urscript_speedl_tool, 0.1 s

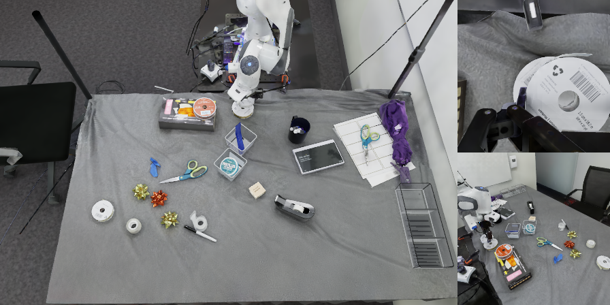R 82 1321 937, 1 97 25, 100 -1 1, 82. Camera 1392, 0 89 45, 100 0 0

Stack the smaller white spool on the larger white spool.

speedl(in_tool([0.003, -0.004, 0.002, 0.00, 0.00, 0.00]), a=5)
rq_move(102)
